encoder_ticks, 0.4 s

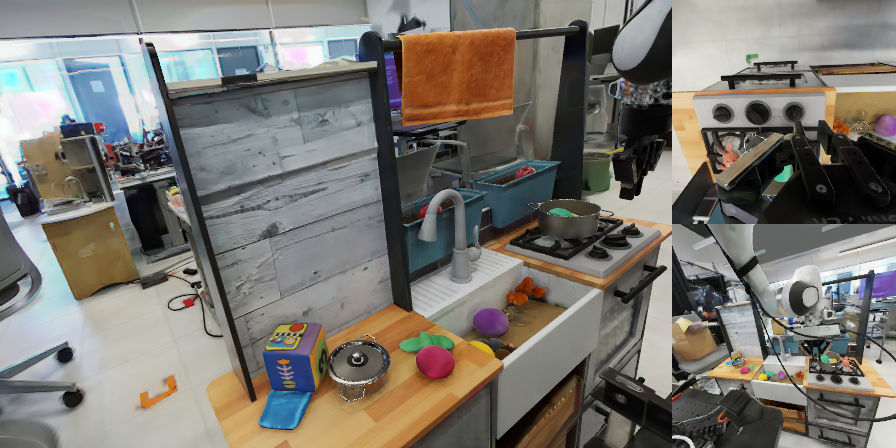R joints -36 42 3 -103 -7 151 -30, 567 -362 284, 8 -7 -99, -4 100 -7, 24. Camera 245 434 538, 85 -41 -33, -48 -86 -14
1638,2528,2087,873,1963,3771,1712,24

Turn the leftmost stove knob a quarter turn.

1628,2531,2099,879,1967,3776,1708,24
